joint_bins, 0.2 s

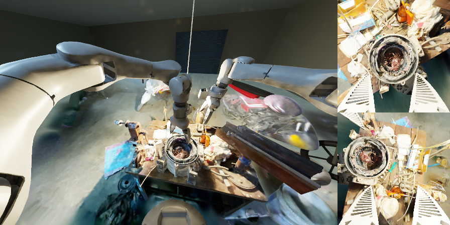R joints 42 -56 -87 -99 13 -46 77, 594 -209 353, 15 18 -97, 99 -7 13, 119. L joints -56 15 108 -85 -166 62 58, 451 -32 304, 4 -3 -100, -66 -75 0, 119. Base. Camera 51 27 760, 83 1 -56, 0 -100 -1

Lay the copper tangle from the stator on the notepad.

128 128 128 128 128 128 128 253 128 128 128 128 128 128 128 253 127 123 132
